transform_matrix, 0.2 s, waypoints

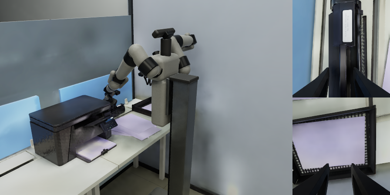R 420 -368 245, 2 9 -100, 98 -17 1, 32. L 600 -121 80, 23 -50 -84, -97 -7 -22, 34. Base. Camera -739 1184 836, 57 -75 -34, -79 -61 0
right matrix: 0.173 0.985 0.022 0.420 0.981 -0.175 0.088 -0.368 0.090 0.006 -0.996 0.245; gripper: 0.032
left matrix: -0.053 -0.972 0.228 0.600 -0.866 -0.069 -0.496 -0.121 0.498 -0.224 -0.838 0.080; gripper: 0.034
base: 0.000 0.000 0.000

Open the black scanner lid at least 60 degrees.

right matrix: 0.175 0.984 0.020 0.420 0.981 -0.176 0.086 -0.368 0.088 0.005 -0.996 0.245
left matrix: -0.053 -0.974 0.222 0.594 -0.864 -0.067 -0.500 -0.124 0.501 -0.218 -0.837 0.078; gripper: 0.036
base: 0.001 0.000 -0.001
